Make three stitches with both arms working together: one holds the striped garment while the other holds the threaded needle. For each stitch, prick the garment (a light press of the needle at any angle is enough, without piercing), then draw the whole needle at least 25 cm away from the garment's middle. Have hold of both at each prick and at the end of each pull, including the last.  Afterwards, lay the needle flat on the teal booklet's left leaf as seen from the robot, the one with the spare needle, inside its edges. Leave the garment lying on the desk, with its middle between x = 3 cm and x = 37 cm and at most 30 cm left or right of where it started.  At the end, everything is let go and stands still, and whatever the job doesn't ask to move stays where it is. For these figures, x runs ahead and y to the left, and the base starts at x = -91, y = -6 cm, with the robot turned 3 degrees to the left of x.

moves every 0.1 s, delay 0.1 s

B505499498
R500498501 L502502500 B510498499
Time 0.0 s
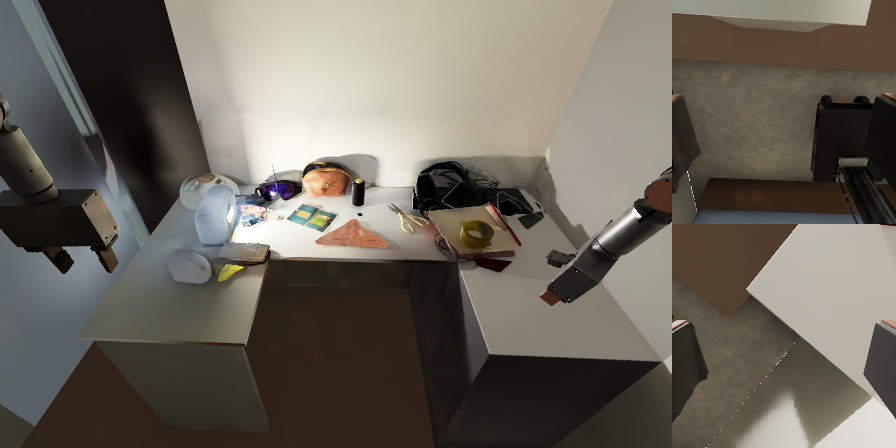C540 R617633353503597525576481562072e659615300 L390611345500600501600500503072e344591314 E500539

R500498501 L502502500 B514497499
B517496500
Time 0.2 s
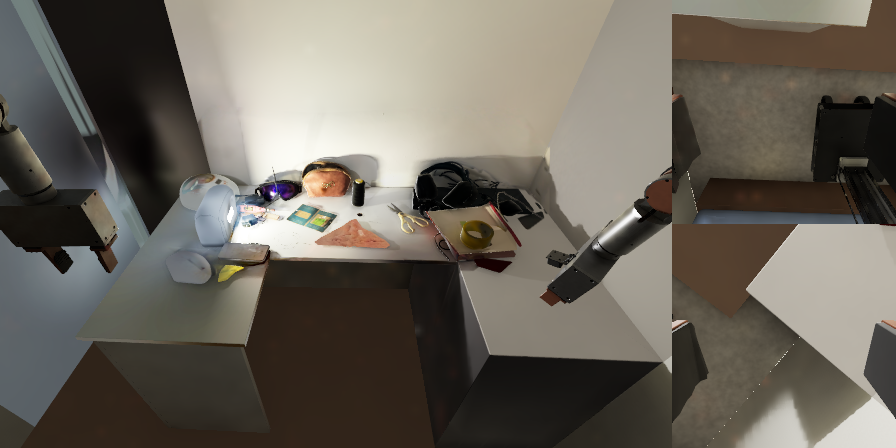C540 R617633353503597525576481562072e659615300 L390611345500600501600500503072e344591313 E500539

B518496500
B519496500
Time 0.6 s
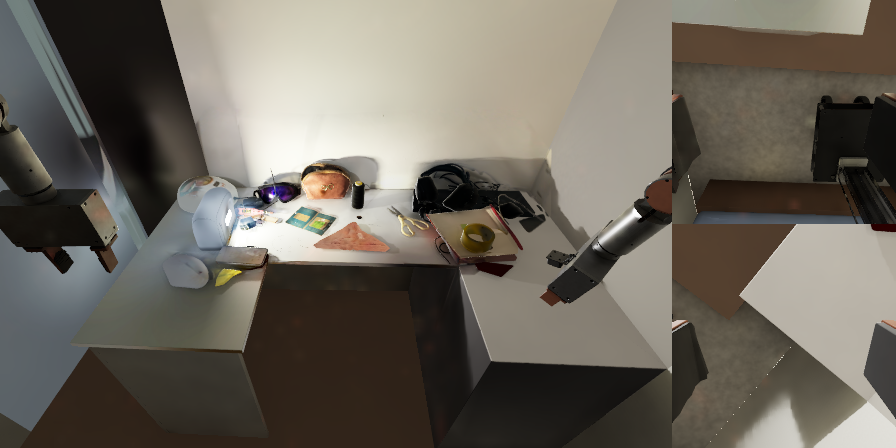C540 R617633353503597525576481562072e659615300 L390611345500600501600500503072e344591313 E500539

B519495500
B519495500
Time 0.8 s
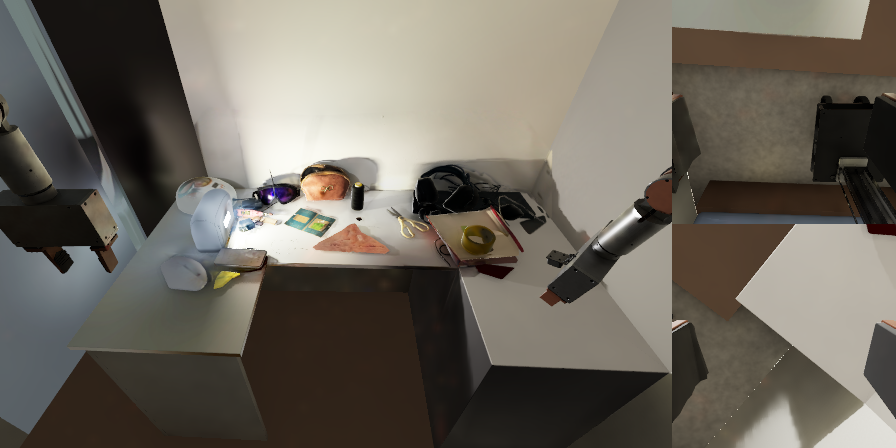C540 R617633353503597525576481562072e659615300 L390611345500600501600500503072e344591313 E500539

B519496500
B519496500
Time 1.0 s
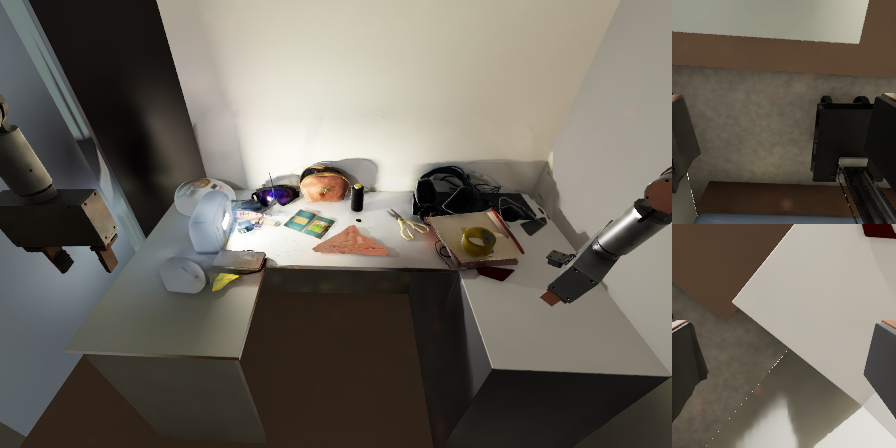C540 R617633353503597525576481562072e659615300 L390611345500600501600500503072e344591313 E500539

B519496500
B519495500
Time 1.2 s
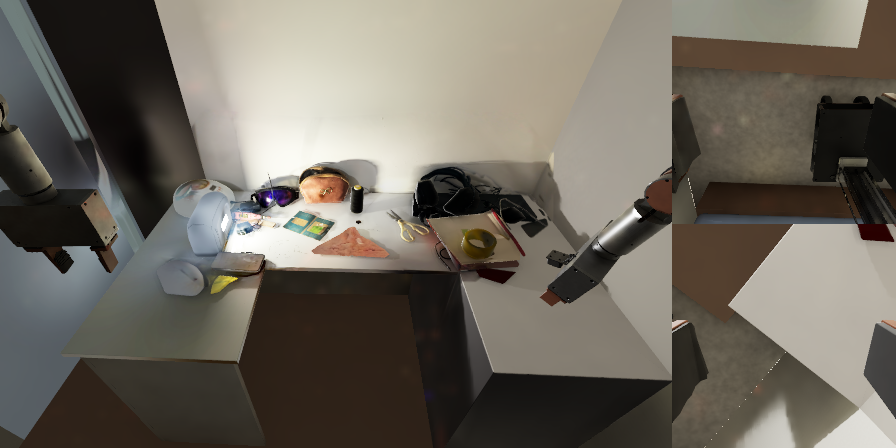C540 R617633353503597525576481562072e659615300 L390611345500600501600500503072e344591313 E500539

B519495500
B518495500
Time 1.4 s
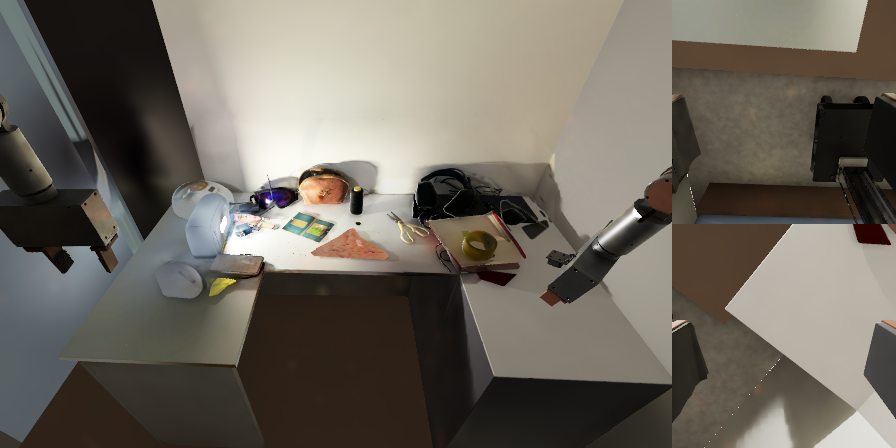C540 R617633353503597525576481562072e659615300 L390611345500600501600500503072e344591313 E500539

B518495500
B518495500
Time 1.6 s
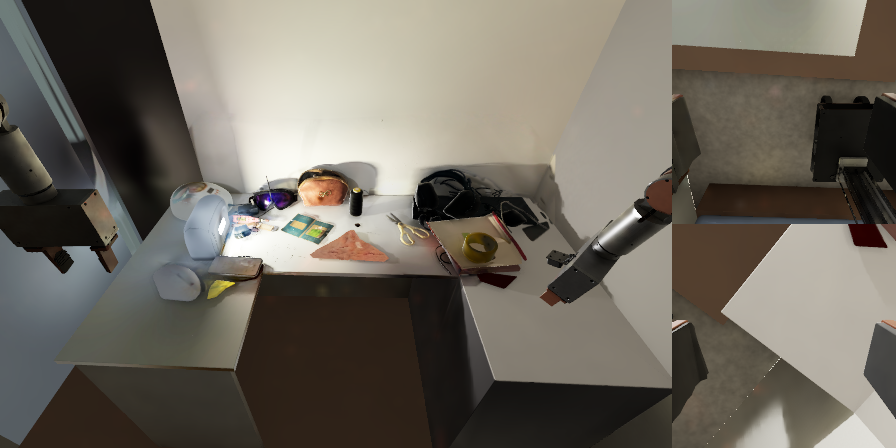C540 R617633353503597525576481562072e659615300 L390611345500600501600500503072e344591313 E500539

B519496500
B519496500
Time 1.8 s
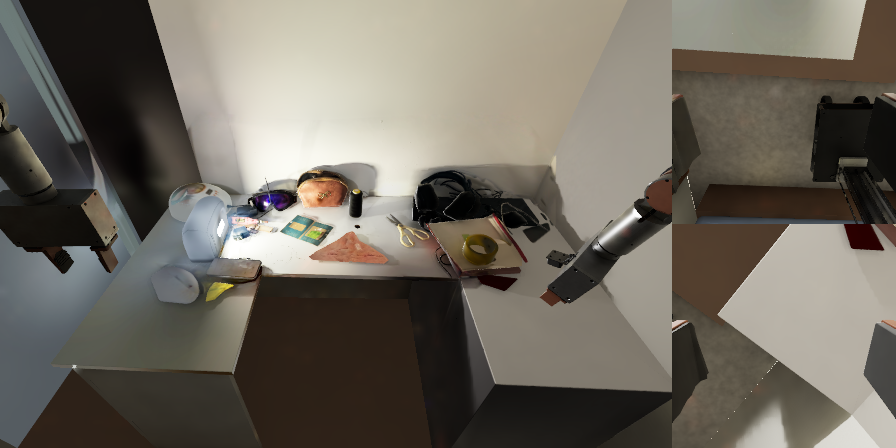C540 R617633353503597525576481562072e659615300 L390611345500600501600500503072e344591313 E500539

B519496500
B519495500
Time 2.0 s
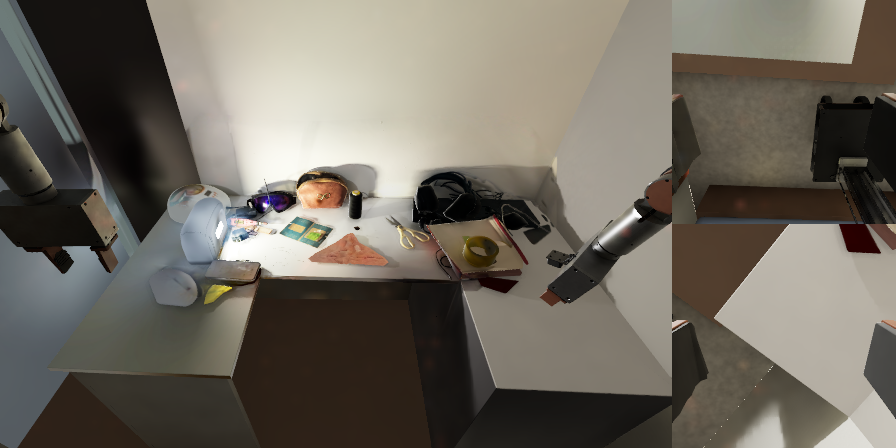C540 R617633353503597525576481562072e659615300 L390611345500600501600500503072e344591313 E500539

B519495500
B519495500
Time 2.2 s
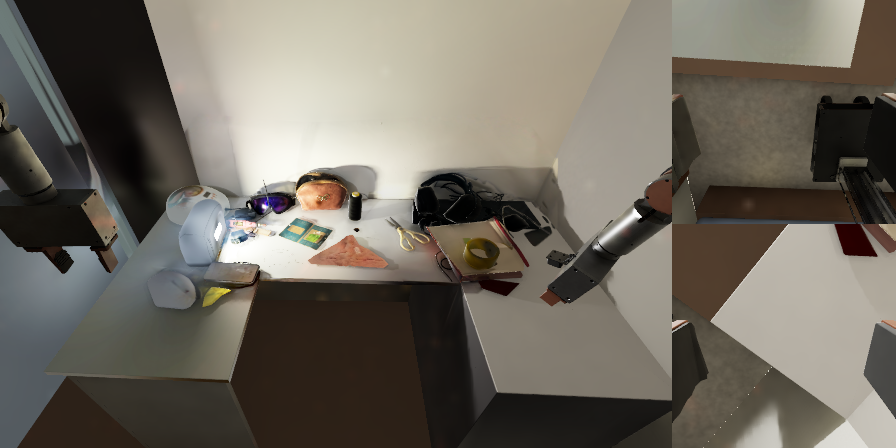C540 R617633353503597525576481562072e659615300 L390611345500600501600500503072e344591313 E500539

B519495500
B519496500
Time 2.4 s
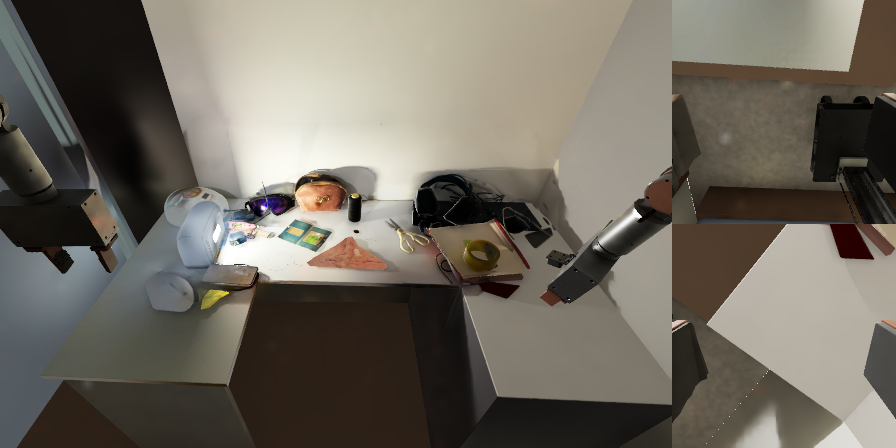C540 R617633353503597525576481562072e659615300 L390611345500600501600500503072e344591313 E500539

B518496500
B518496500
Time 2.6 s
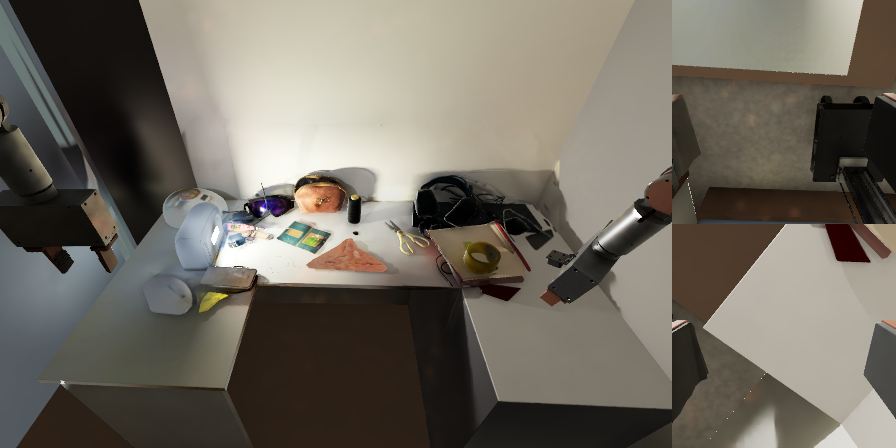C540 R617633353503597525576481562072e659615300 L390611345500600501600500503072e344591313 E500539

B518495500
B519495500
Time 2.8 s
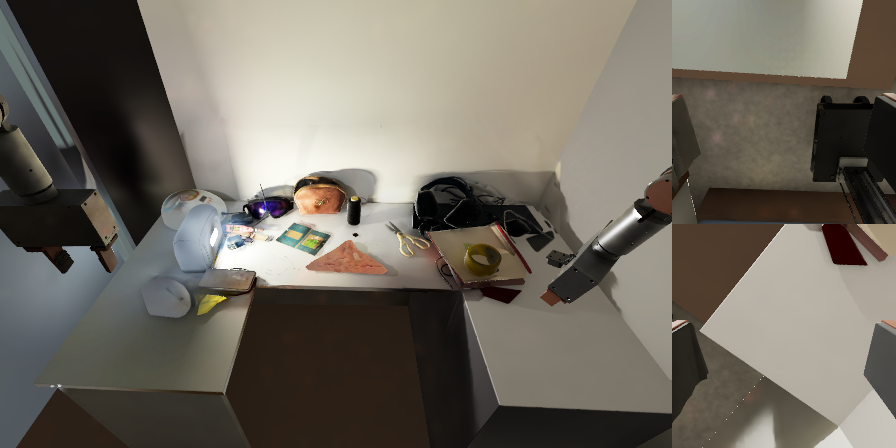C540 R617633353503597525576481562072e659615300 L390611345500600501600500503072e344591313 E500539

B519495500
B519495500
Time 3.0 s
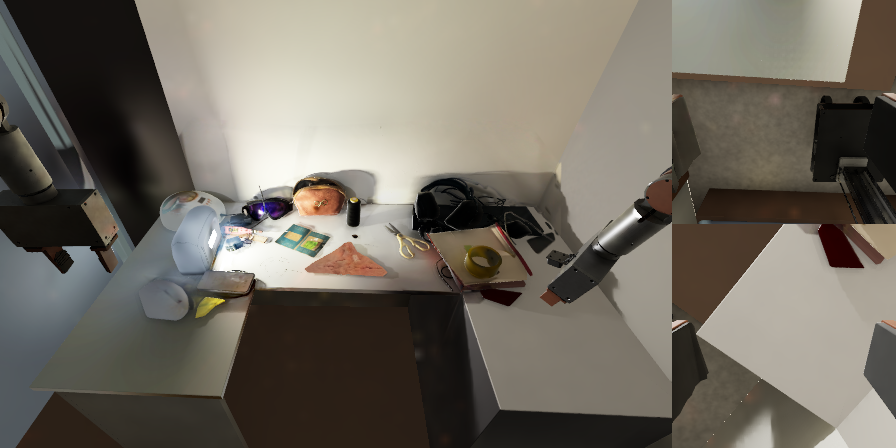C540 R617633353503597525576481562072e659615300 L390611345500600501600500503072e344591313 E500539

B519495500
B519496500
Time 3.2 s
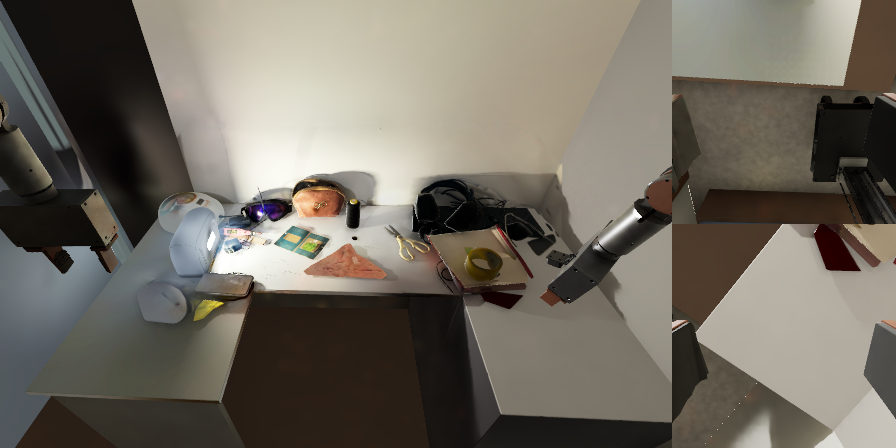C540 R617633353503597525576481562072e659615300 L390611345500600501600500503072e344591313 E500539

B519496500
B519496500
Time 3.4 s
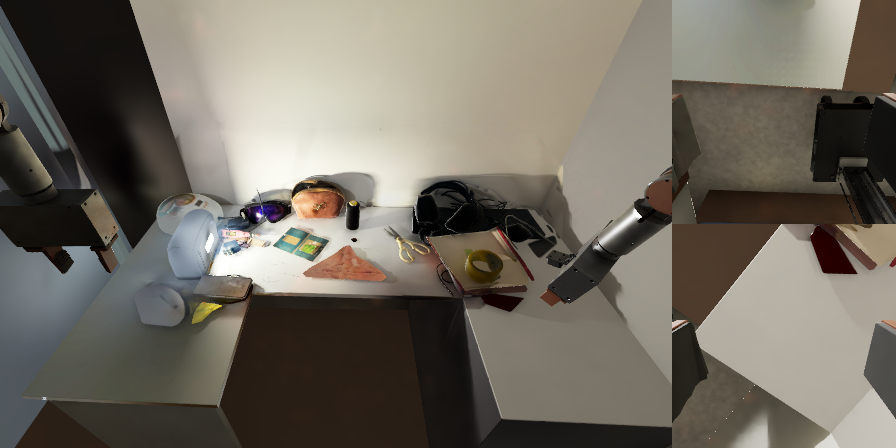C540 R617633353503597525576481562072e659615300 L390611345500600501600500503072e344591313 E500539

B518495500
B518495500
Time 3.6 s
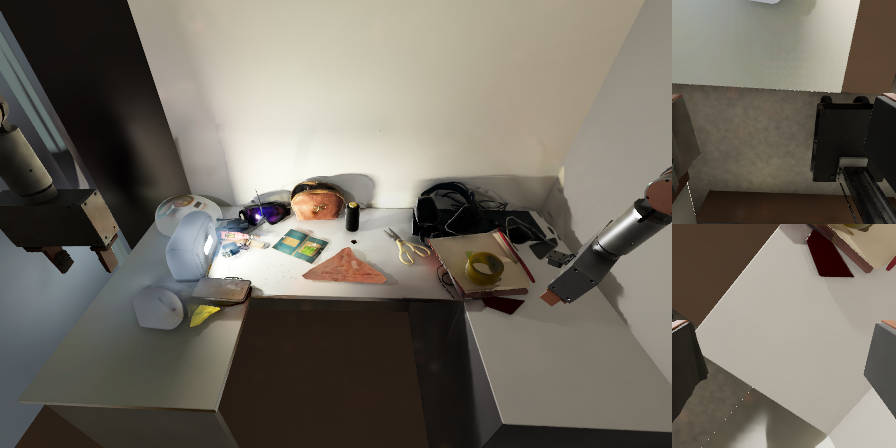C540 R617633353503597525576481562072e659615300 L390611345500600501600500503072e344591313 E500539

B518495500
B519495500
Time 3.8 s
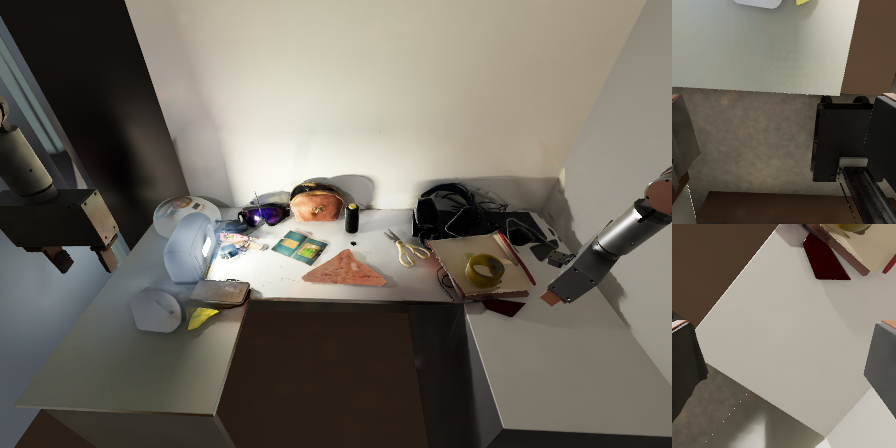C540 R617633353503597525576481562072e659615300 L390611345500600501600500503072e344591313 E500539

B519496500
B519496500
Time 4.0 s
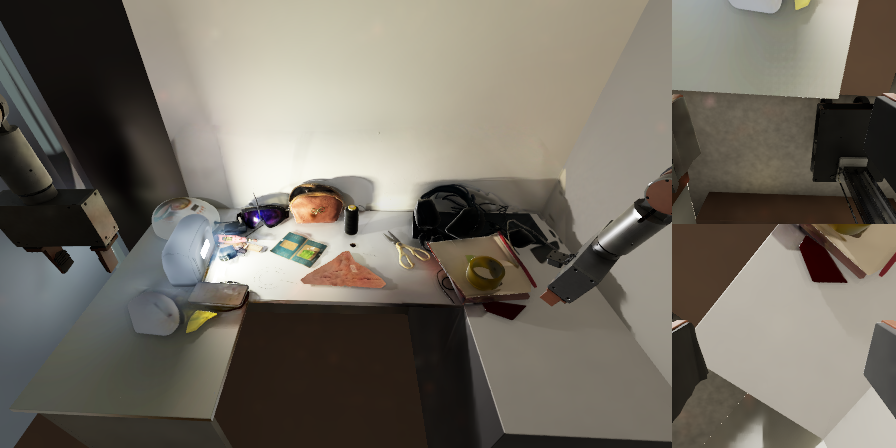C540 R617633353503597525576481562072e659615300 L390611345500600501600500503072e344591313 E500539

B519496500
B519495500
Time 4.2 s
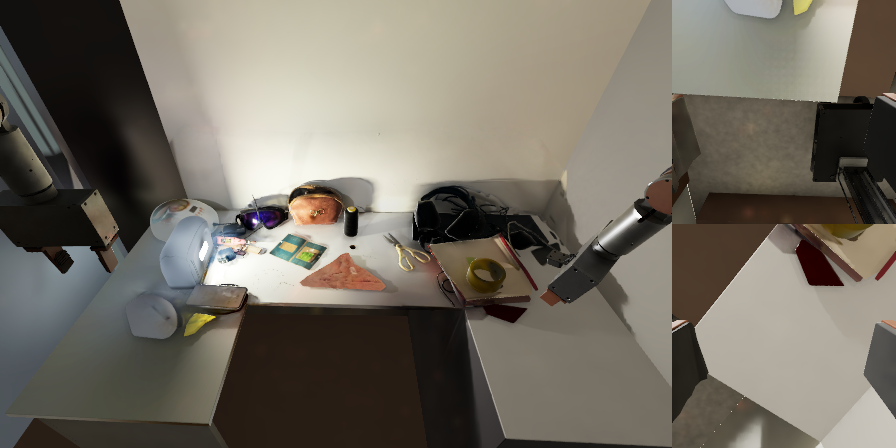C540 R617633353503597525576481562072e659615300 L390611345500600501600500503072e344591313 E500539

B519495500
B519495500
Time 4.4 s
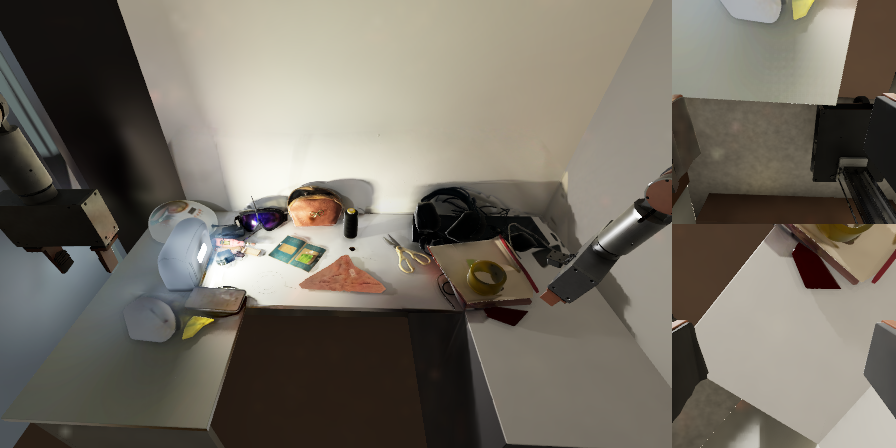C540 R617633353503597525576481562072e659615300 L390611345500600501600500503072e344591313 E500539

B519495500
B519495500
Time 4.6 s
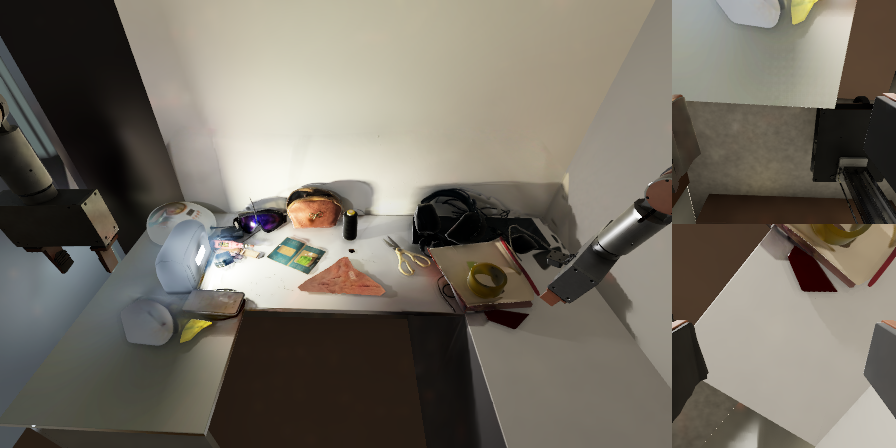C540 R617633353503597525576481562072e659615300 L390611345500600501600500503072e344591313 E500539

B519495500
B519496500
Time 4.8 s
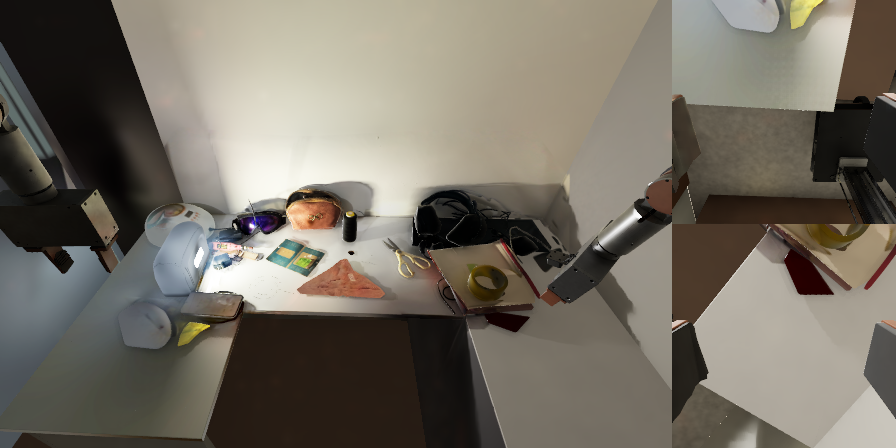C540 R617633353503597525576481562072e659615300 L390611345500600501600500503072e344591313 E500539

B518496500
B518496500
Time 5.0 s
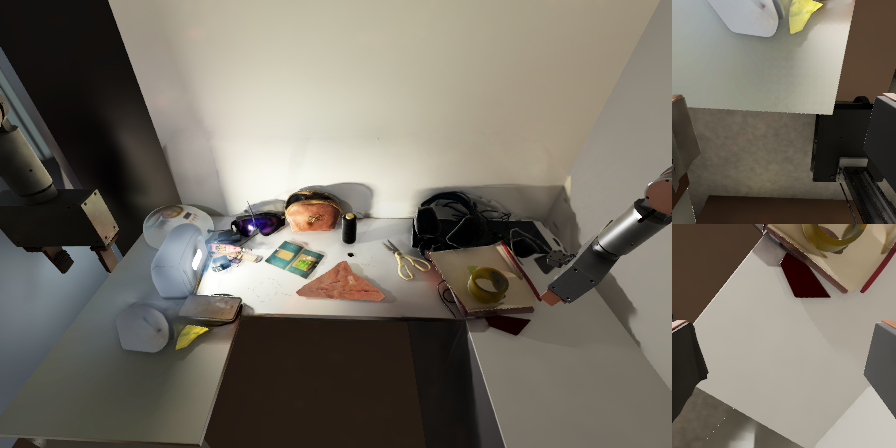C540 R617633353503597525576481562072e659615300 L390611345500600501600500503072e344591313 E500539

B518495499
B519495500
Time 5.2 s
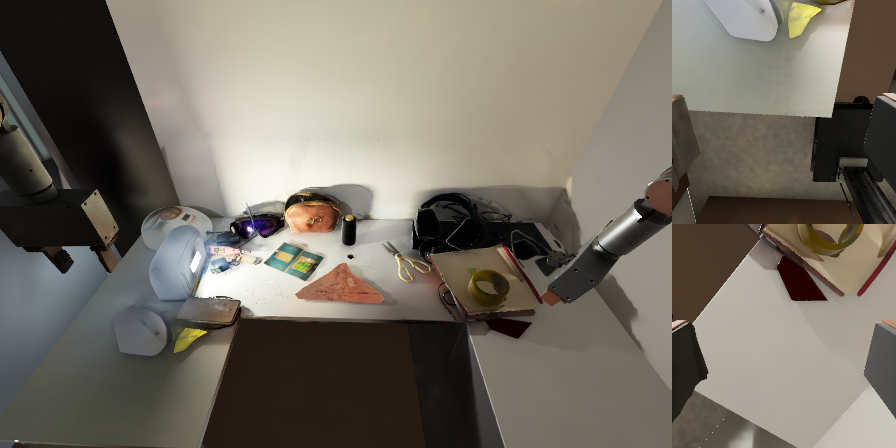C540 R617633353503597525576481562072e659615300 L390611345500600501600500503072e344591313 E500539

B519495500
B519495500
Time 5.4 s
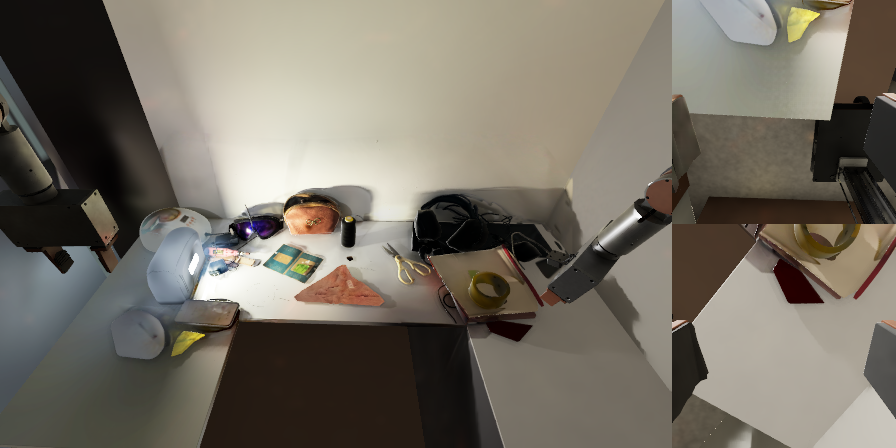C540 R617633353503597525576481562072e659615300 L390611345500600501600500503072e344591313 E500539

B519496500
B519496500
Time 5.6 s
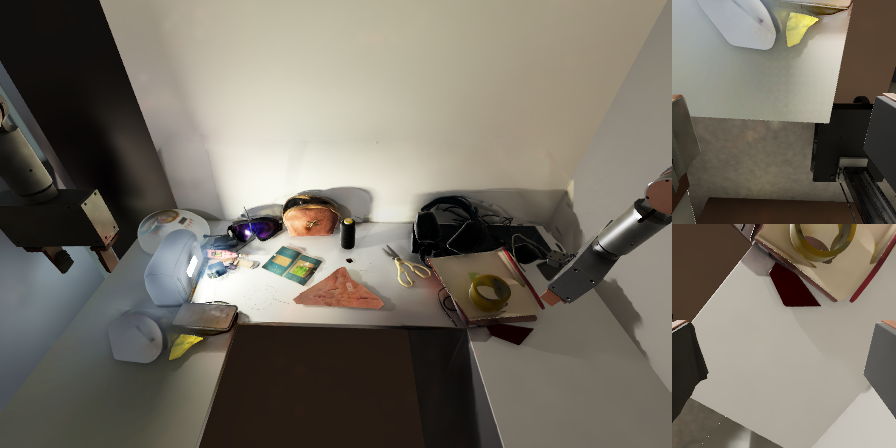C540 R617633353503597525576481562072e659615300 L390611345500600501600500503072e344591313 E500539

B519496500
B519495500
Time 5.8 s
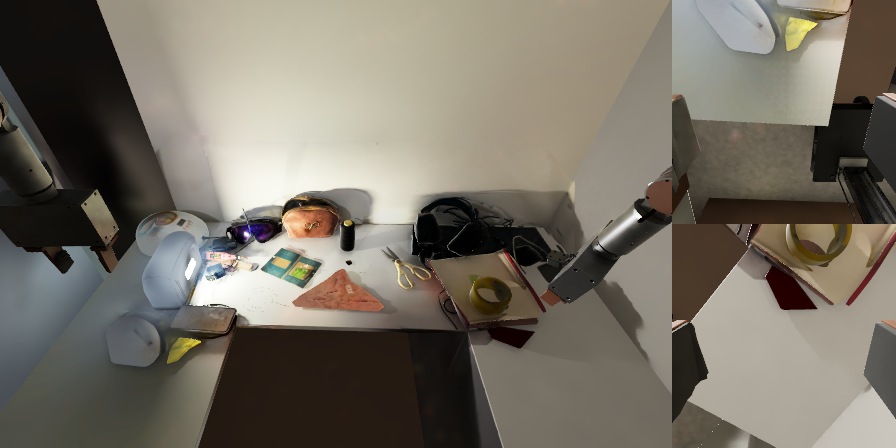C540 R617633353503597525576481562072e659615300 L390611345500600501600500503072e344591313 E500539

B519495500
B519495500
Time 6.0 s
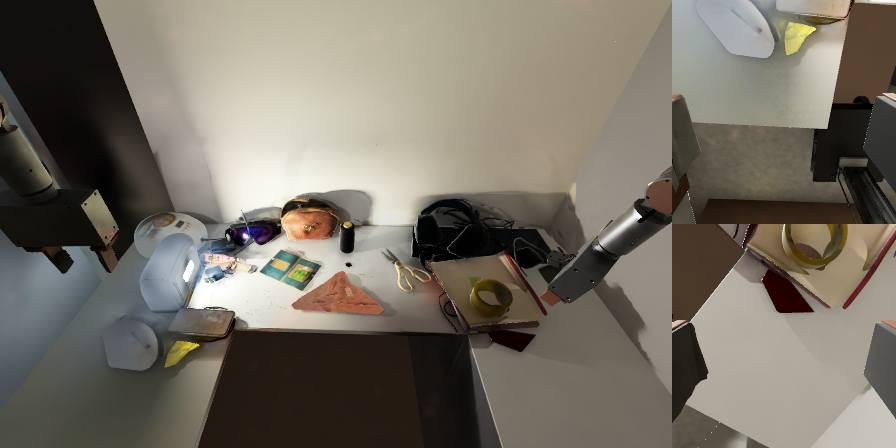C540 R617633353503597525576481562072e659615300 L390611345500600501600500503072e344591313 E500539

B519495500
B519495500
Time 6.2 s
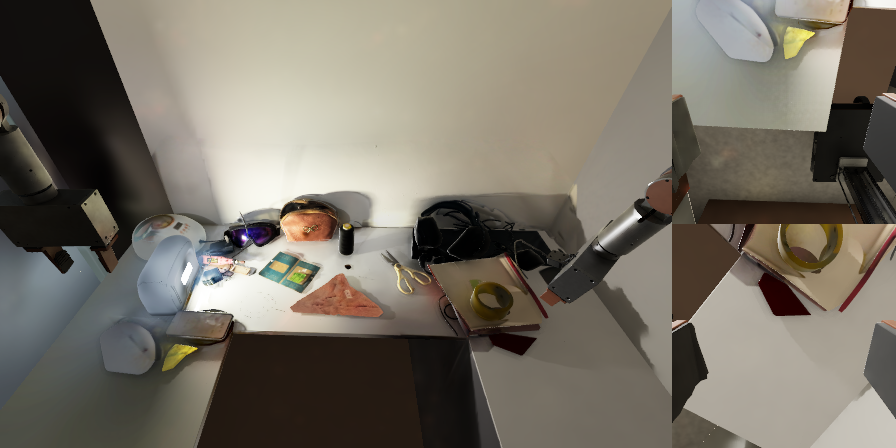C540 R617633353503597525576481562072e659615300 L390611345500600501600500503072e344591313 E500539

B518496500
B518496500
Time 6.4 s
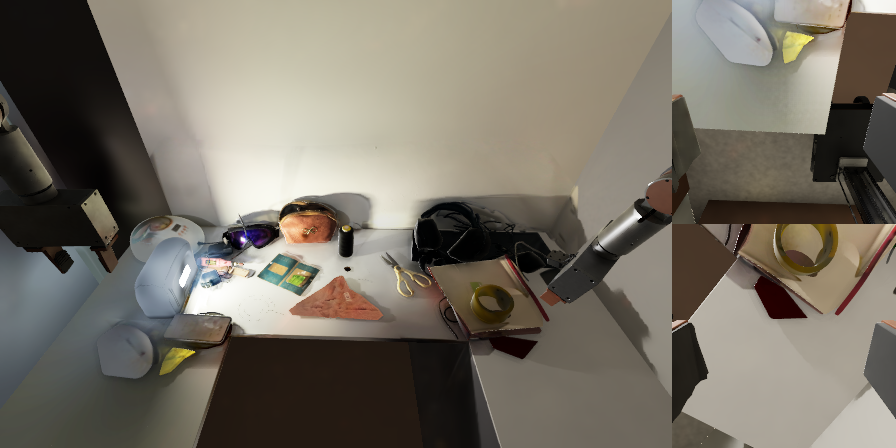C540 R617633353503597525576481562072e659615300 L390611345500600501600500503072e344591313 E500539

B518496500
B519495500
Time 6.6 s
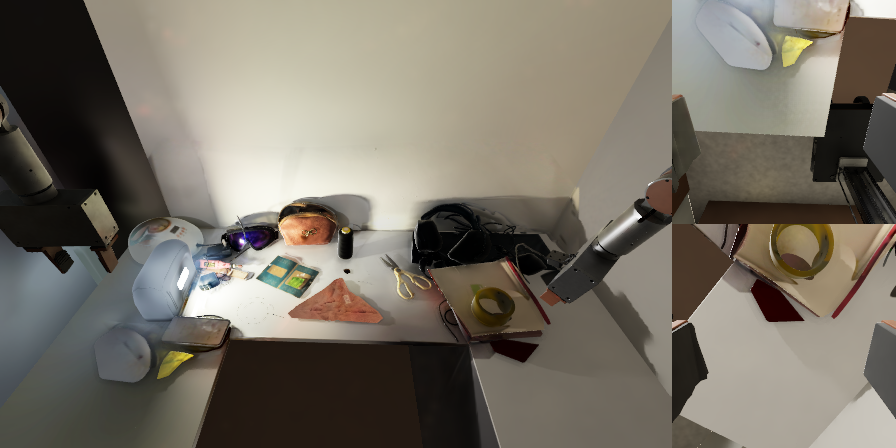C540 R617633353503597525576481562072e659615300 L390611345500600501600500503072e344591313 E500539

B519495500
B519495500
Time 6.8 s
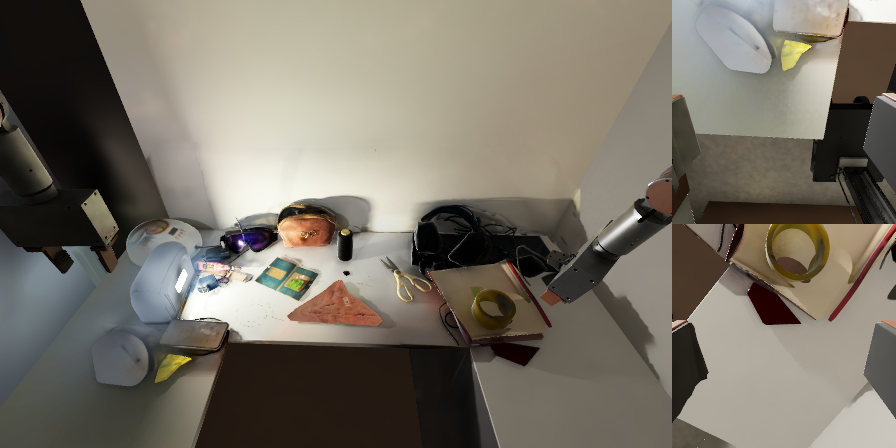C540 R617633353503597525576481562072e659615300 L390611345500600501600500503072e344591313 E500539

B519495500
B519495500
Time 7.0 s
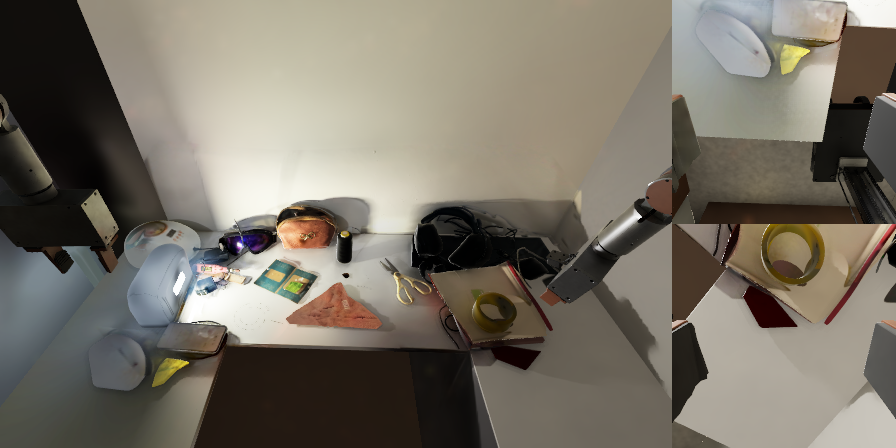C540 R617633353503597525576481562072e659615300 L390611345500600501600500503072e344591313 E500539

B519496500
B519496500
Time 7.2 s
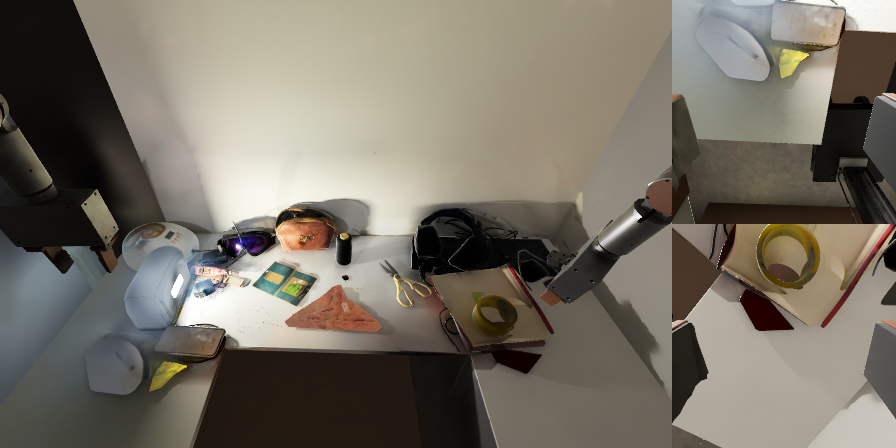C540 R617633353503597525576481562072e659615300 L390611345500600501600500503072e344591313 E500539

B519496500
B518495500
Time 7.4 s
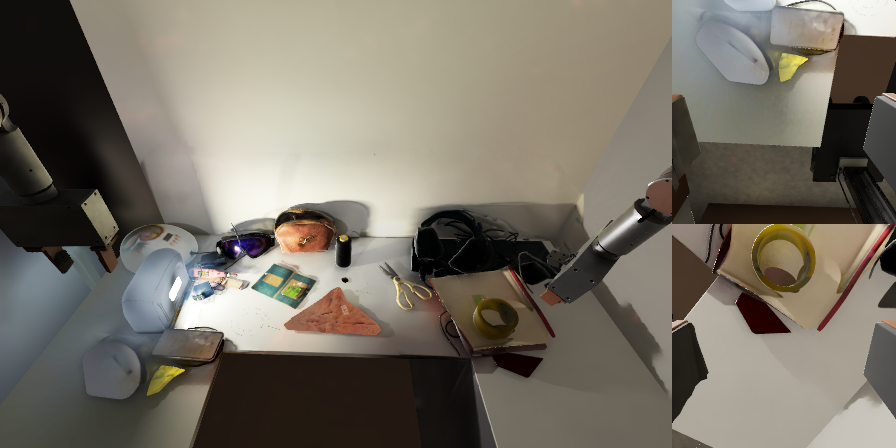C540 R617633353503597525576481562072e659615300 L390611345500600501600500503072e344591313 E500539

B518495500
B518495500
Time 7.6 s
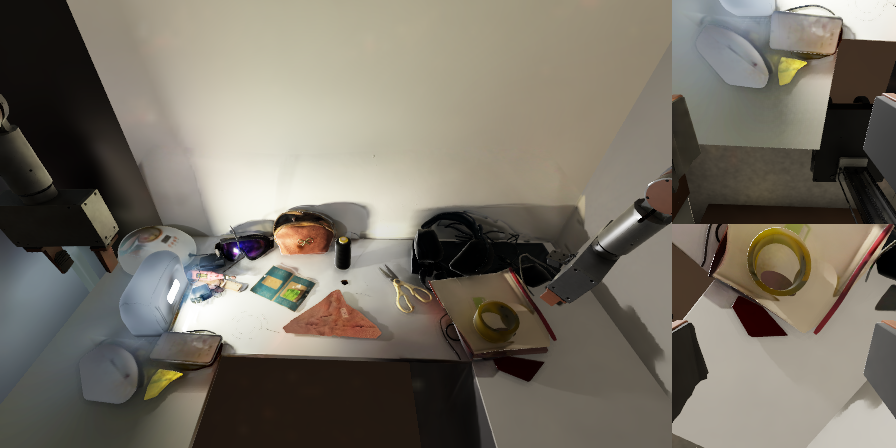C540 R617633353503597525576481562072e659615300 L390611345500600501600500503072e344591313 E500539

B519495500
B519496500
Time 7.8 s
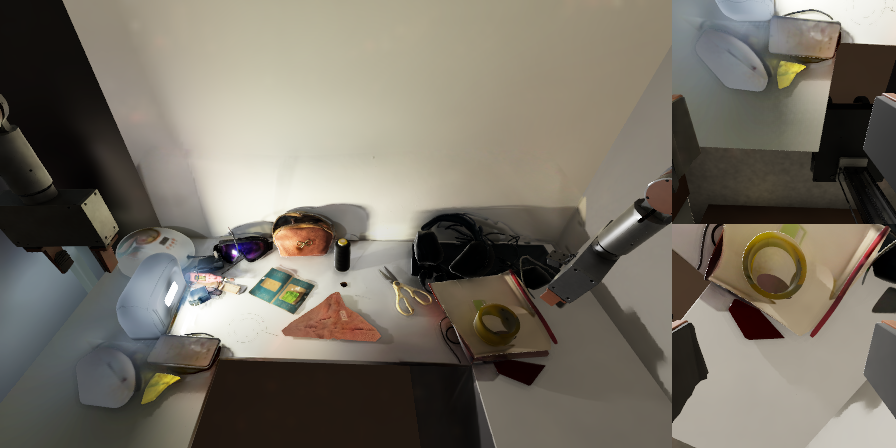C540 R617633353503597525576481562072e659615300 L390611345500600501600500503072e344591313 E500539

B519496500
B519496500
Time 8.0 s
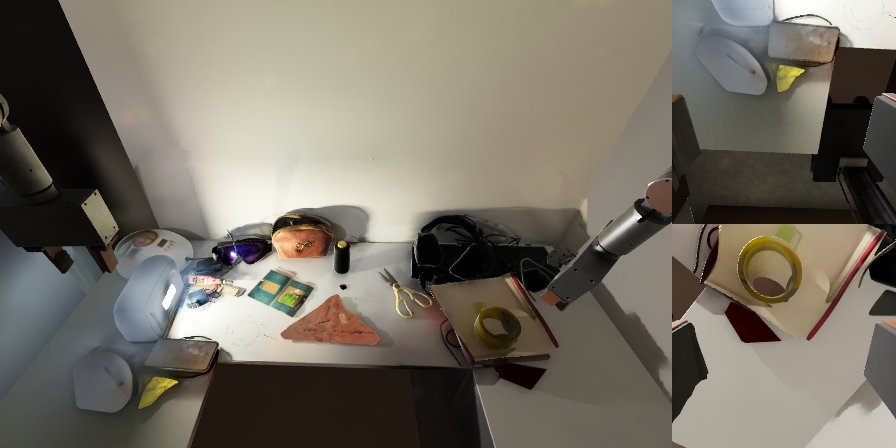C540 R617633353503597525576481562072e659615300 L390611345500600501600500503072e344591313 E500539

B519495500
B519495500
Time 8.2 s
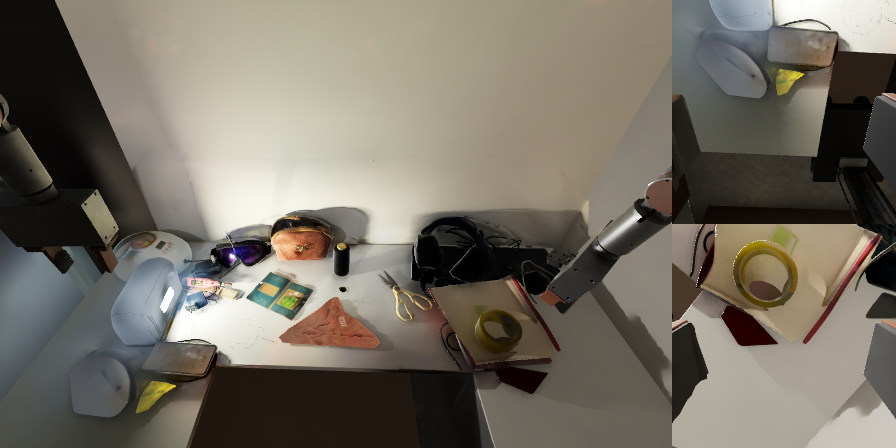C540 R617633353503597525576481562072e659615300 L390611345500600501600500503072e344591313 E500539

B519495500
B519495500
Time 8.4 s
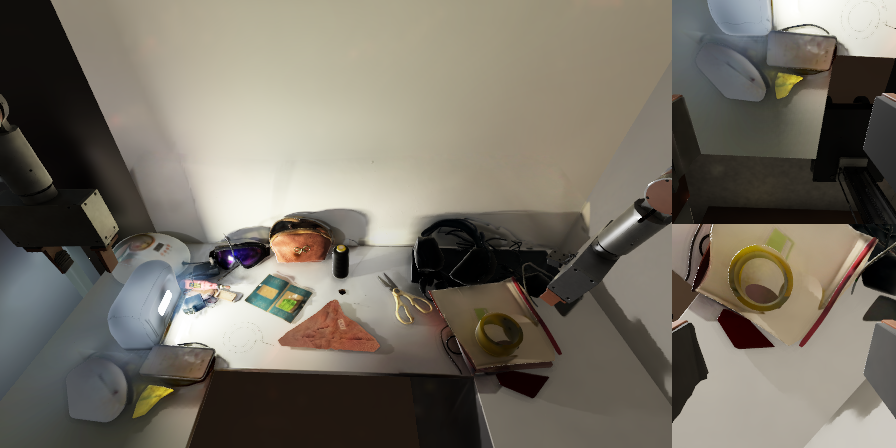C540 R617633353503597525576481562072e659615300 L390611345500600501600500503072e344591313 E500539

B519495500
B518495500
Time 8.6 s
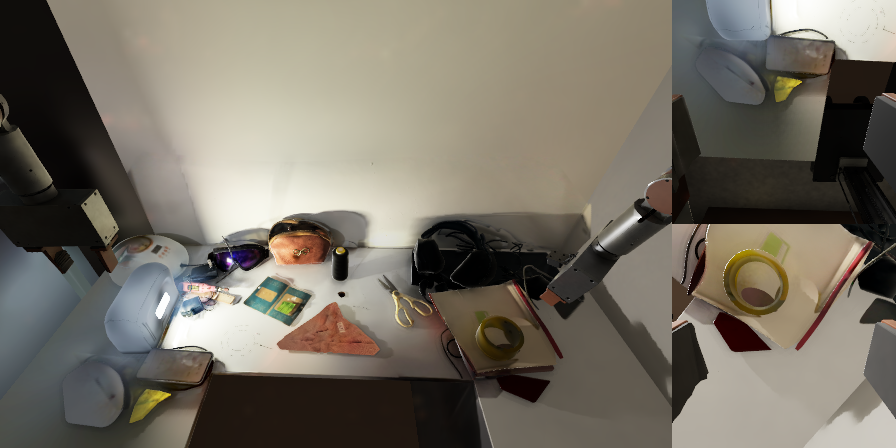C540 R617633353503597525576481562072e659615300 L390611345500600501600500503072e344591313 E500539

B518496500
B518496500
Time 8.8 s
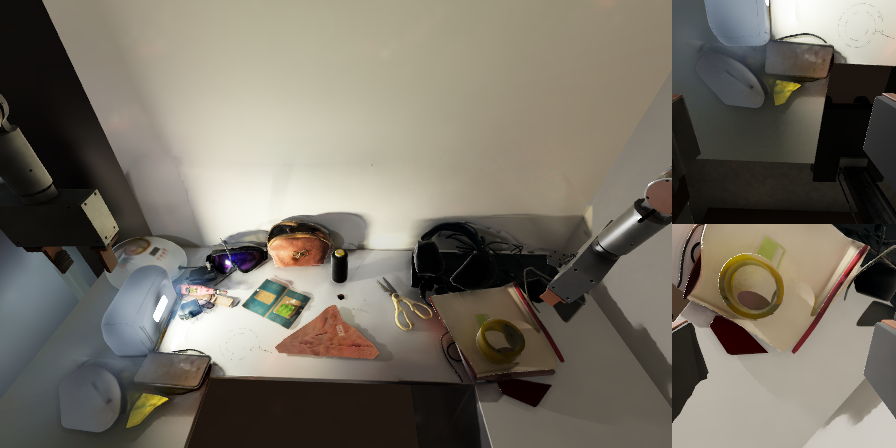C540 R617633353503597525576481562072e659615300 L390611345500600501600500503072e344591313 E500539

B519496500
B519495500
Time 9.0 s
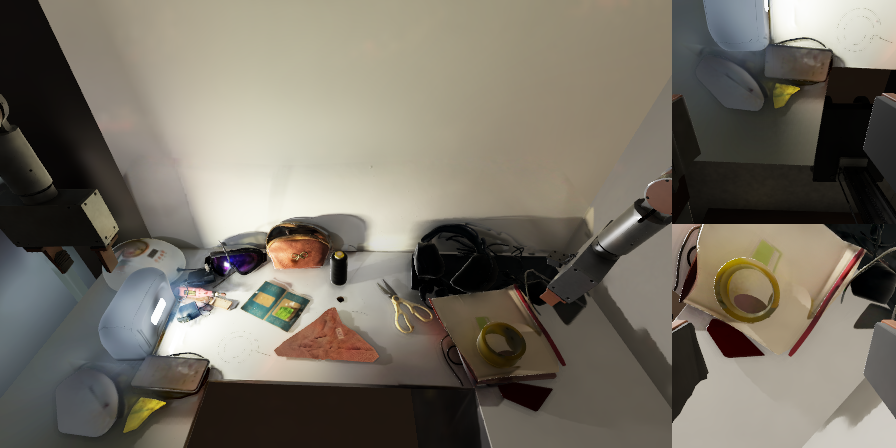C540 R617633353503597525576481562072e659615300 L390611345500600501600500503072e344591313 E500539

B519495500
B519495500
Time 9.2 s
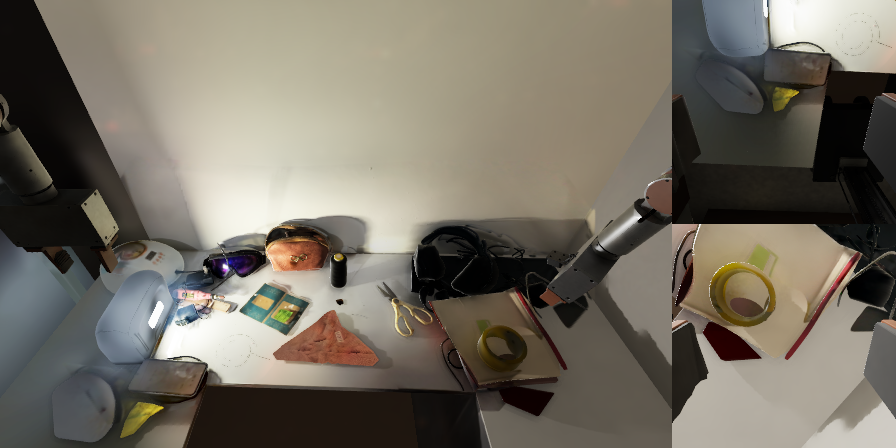C540 R617633353503597525576481562072e659615300 L390611345500600501600500503072e344591313 E500539

B519495500
B519496500
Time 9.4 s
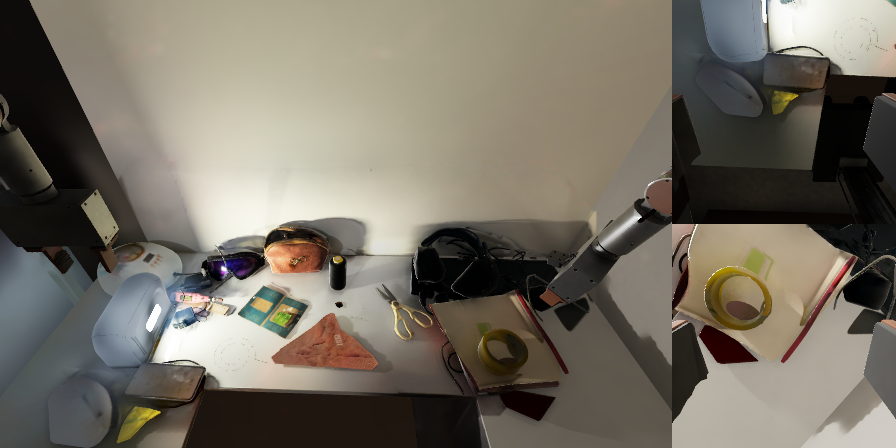C540 R617633353503597525576481562072e659615300 L390611345500600501600500503072e344591313 E500539

B519496500
B519496500
